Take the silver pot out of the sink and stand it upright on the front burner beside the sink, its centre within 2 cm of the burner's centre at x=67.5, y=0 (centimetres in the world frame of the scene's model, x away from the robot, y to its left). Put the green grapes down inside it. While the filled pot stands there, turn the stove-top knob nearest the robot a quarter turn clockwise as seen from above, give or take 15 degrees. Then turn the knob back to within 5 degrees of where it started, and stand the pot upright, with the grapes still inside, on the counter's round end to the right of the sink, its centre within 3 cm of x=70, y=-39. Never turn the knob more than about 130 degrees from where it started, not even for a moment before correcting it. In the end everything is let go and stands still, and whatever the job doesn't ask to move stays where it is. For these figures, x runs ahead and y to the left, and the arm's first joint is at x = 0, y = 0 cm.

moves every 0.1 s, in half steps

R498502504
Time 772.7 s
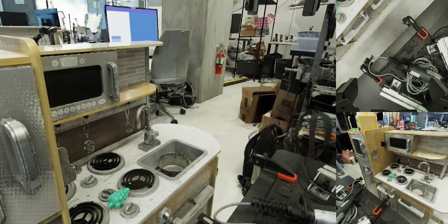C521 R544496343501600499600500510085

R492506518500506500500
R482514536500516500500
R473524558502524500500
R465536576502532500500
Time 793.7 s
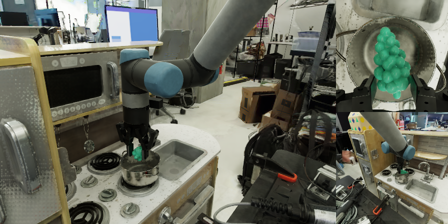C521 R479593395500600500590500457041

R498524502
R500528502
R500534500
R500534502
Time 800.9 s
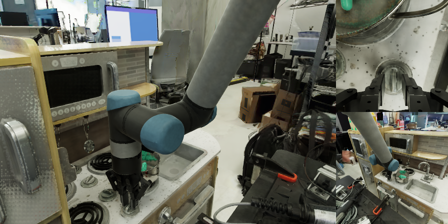C521 R476613368500600500590499456021

R500500498500500500489
R500500498500500500491
hold
R500500500500522500500
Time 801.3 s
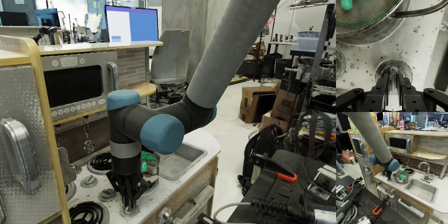C521 R476613368500600500589499455011

R500500500500542500500
R500500500500580500500
R500500500500602500500
R500500500500624500500
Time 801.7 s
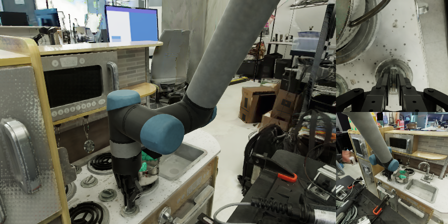C521 R476613368500600500557500418011

R500500500500628500500
R500500500500630500500
R500500500500628500500
R500500498500610500500
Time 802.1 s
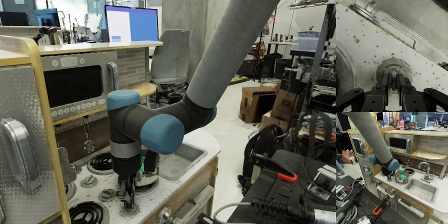C521 R476613368500600500481500402011

R500500498500594500500
R500500500500552500500
R500500500500524500500
hold
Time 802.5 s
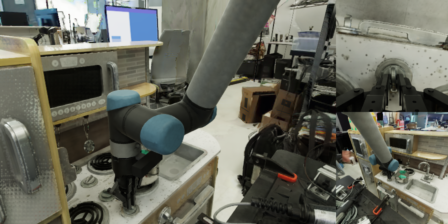C521 R476613368500600500451500413011

hold
hold
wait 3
R500500500500478500500
R500500500500458500500
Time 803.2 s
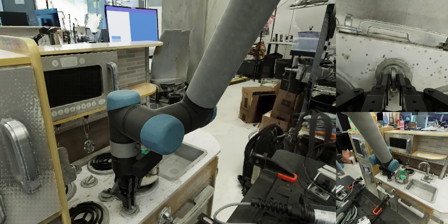C521 R476613368500600500457500410011

R500500500500420500500
R500500500500398500500
R500500500500376500500
R500500500500370500500
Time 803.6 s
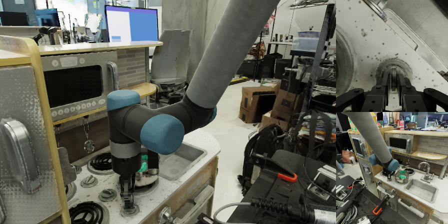C521 R476613368500600500519500402011

R500500500500370500500
R500500500500370500500
R500500500500388500500
R500500500500404500500
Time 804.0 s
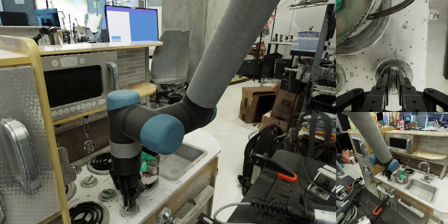C521 R476613368500600500582500443011

R500500500500448500500
R500500500500478500500
R500500500500500500510
R500500500500500500510
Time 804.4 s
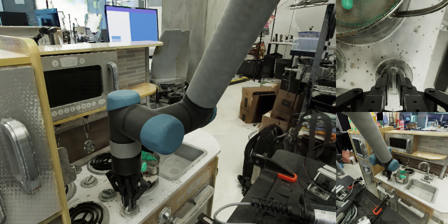C521 R476613368500600500590500457017

R500500500500500500508
hold
R500486500
R500472500
R500438500
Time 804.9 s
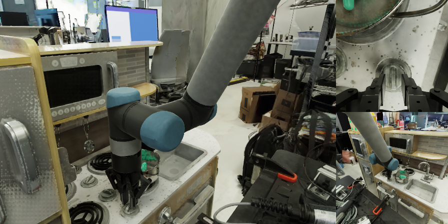C521 R476611368501600500590499457021

R500416500
R504412512
R510426522
R512452528
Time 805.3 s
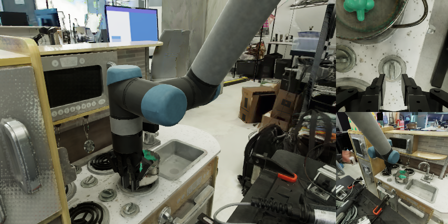C521 R477598370501600499590499456021

R512466524
R506482516
R502486510
R498492504
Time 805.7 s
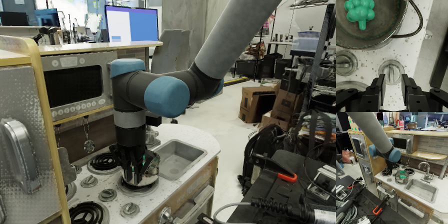C521 R479596372501600499590499456021

R498492504
R498492504
R498494502
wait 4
R504500506500496502500
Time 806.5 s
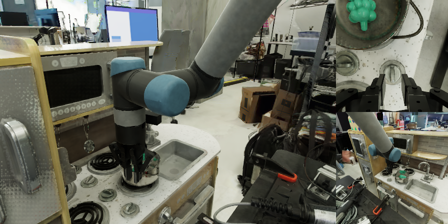C521 R479595372500600500590500457021

R512498524500490502500
R525498548500480506500
R537498570500474506500
R547498583500468510500
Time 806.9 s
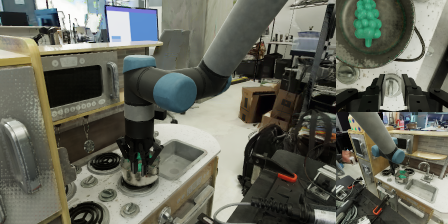C521 R483594381497600500595503468021

R553498587502464508500
R557498585502464510500
R555500575504466508500
R547500561502474508500
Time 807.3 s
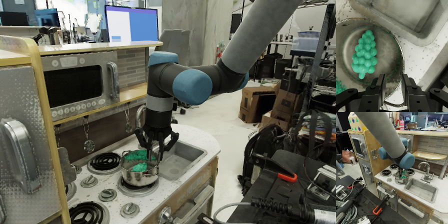C521 R493594396492600500599508489021

R530502538502482504500
R514504516500492502500
R504504502
R500504500
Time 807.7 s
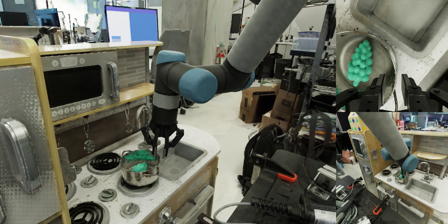C521 R495593399490600500599510495021

R502504500
R502504500
R502506498
R500504498
R500504498
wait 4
R500506500
R500510500
R500514500
R498514502
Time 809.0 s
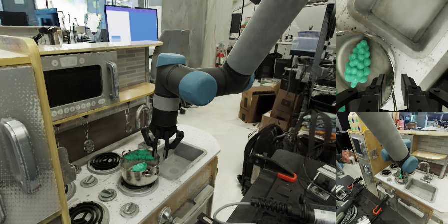C521 R496595399490600500599510495021

R496522502
R496528502
R496532502
R496532502
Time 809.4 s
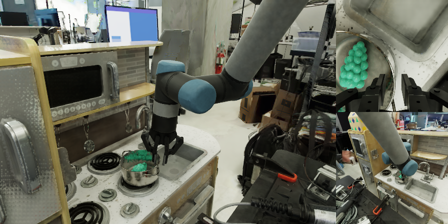C521 R495600399490600500599510495021

R494528502
R496520500
R496510502
R498502502502500500479
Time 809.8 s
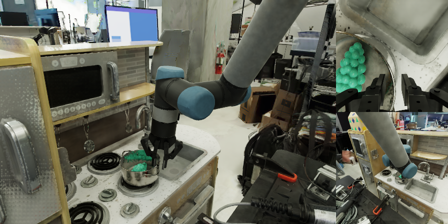C521 R495604400490600500599510495020

R498500502500500500479
R498500500500500500482
R498498500500500500495
R500498502502500500495
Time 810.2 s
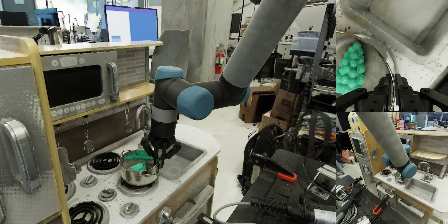C521 R495604400490600500599510495005

R500500500500500500495
hold
hold
hold
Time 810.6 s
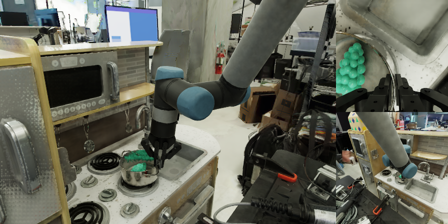C521 R495604399490600500599510495005

hold
R500484502
R500470502
R510452496
R522446490
R524456488
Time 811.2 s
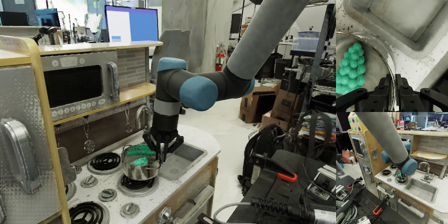C521 R497597398490600500599510495005

R518472492
R508488498
R504492500
R500494502
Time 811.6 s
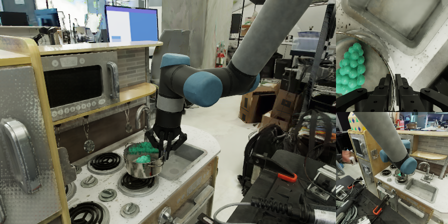C521 R498595397490600500599510495005

R500494502
R500494502
R500494502
R500496502
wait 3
R506502520
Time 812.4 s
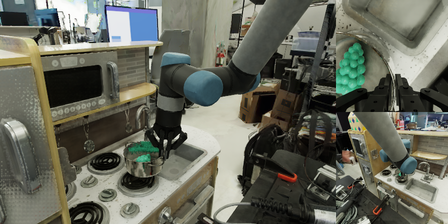C521 R498594398490600500599510495005

R523508576
R556518649
R595530715
R637540748
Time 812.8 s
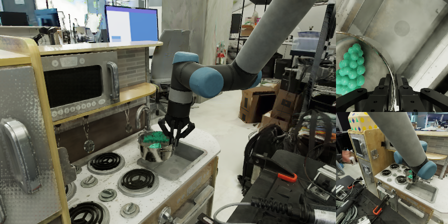C521 R510597426490599501599510495005

R673544756
R624534663
R634532644
R642534630
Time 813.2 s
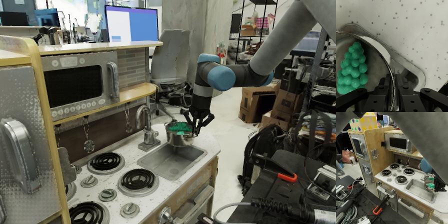C521 R534601459490599501599510495005

R676538652
R623530591
R556520537
R514514506
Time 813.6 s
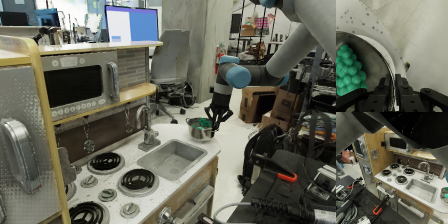C521 R554604475490600501599510495005

R500512496
R500510496
R498510496
R498508498
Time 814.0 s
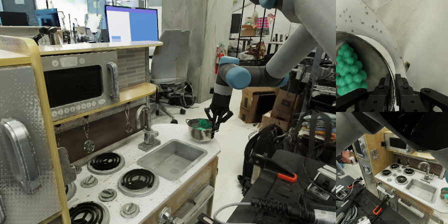C521 R554605475490600500599510495005

R500506498
hold
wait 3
R500510500
R500520500
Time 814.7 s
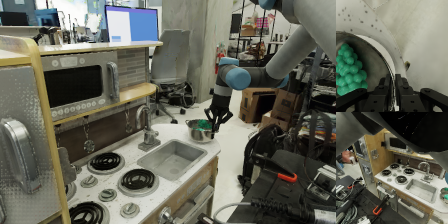C521 R554606475490600500599510495005

R500520500
R500514502
R500506502502500500516
R500504502502500500516
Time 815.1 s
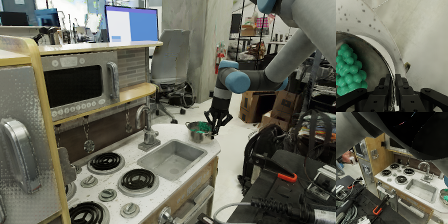C521 R554609475490600500599510495011

R500500500500500500516
hold
R500490500
R502484500
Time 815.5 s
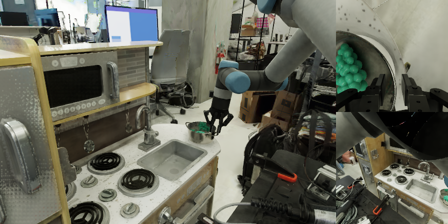C521 R554608475490600500599510495021

R504462500
R506444502
R510428496
R514424492
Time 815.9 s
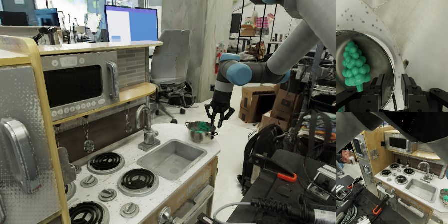C521 R555600474490600500599510495021

R530410476502500500540
R544400465502500500540
R536426472502500500540
R518462490500500500540
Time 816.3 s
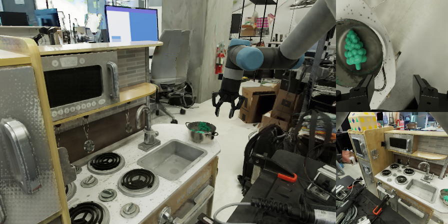C521 R561587469490600500599510495053

R502490502500500500538
R502492502500500500527
R500494500500500500515
R500494500
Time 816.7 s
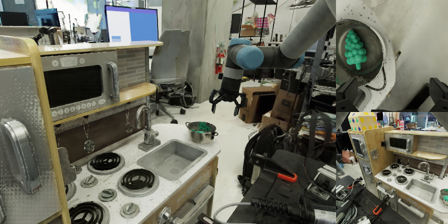C521 R561587469490600500599510495085

R500496500
R500496502
hold
hold
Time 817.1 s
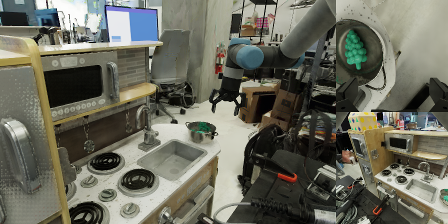C521 R561586469490600500599510495085

hold
hold
hold
hold
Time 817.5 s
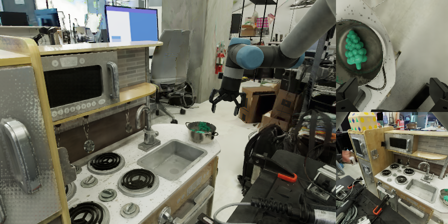C521 R561586469490600500599510495085

hold
hold
hold
hold
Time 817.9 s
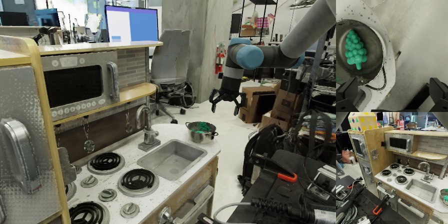C521 R561586470490600500599510495085

done
